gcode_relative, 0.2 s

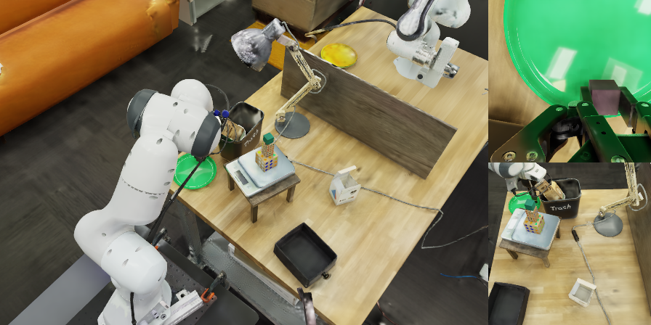R 520 261 29, 0 0 -100, -26 97 0, 30. Camera -133 -480 1295, 47 37 -80, 62 -78 0

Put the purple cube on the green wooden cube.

G91 G1 X0.0 Y0.1 Z2.0 A0.0 B0.0 C0.0 S0.3
